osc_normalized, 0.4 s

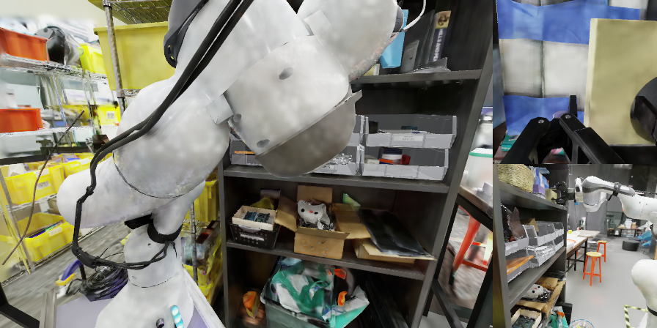R 702 -83 825, 85 52 -2, -1 -3 -100, 61. Camera -95 -414 672, 64 71 -28, 74 -67 -1

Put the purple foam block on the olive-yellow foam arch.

[-0.249, -0.106, 0.011, 0.044, 0.052, -0.030, -0.99]
